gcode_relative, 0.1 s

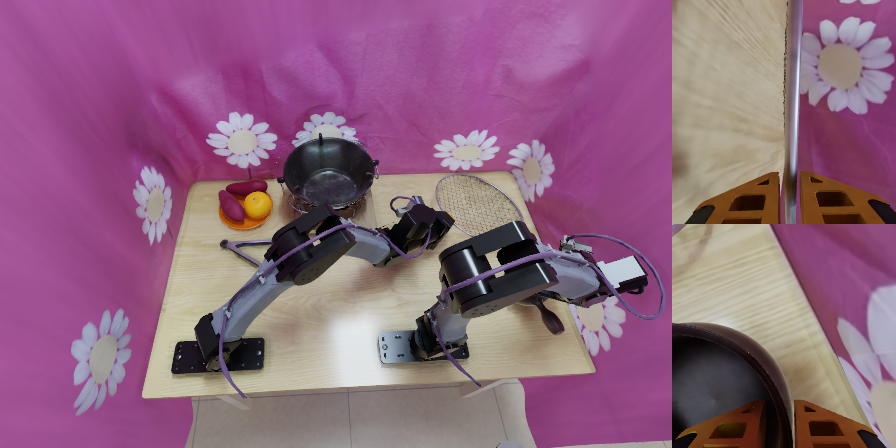R 109 -540 94, 44 -35 -83, -44 -89 14, 10. L 301 -343 71, 49 -82 -30, 15 -25 95, 5. Camera -199 -13 848, 54 -4 -84, -5 -100 1

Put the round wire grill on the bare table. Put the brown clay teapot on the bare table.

T1 G91 G1 X0.0 Y0.4 Z-0.2 A0.0 B0.0 C0.0 S0.0
T2 G91 G1 X0.1 Y-0.2 Z-2.9 A0.0 B0.0 C0.0 S0.0
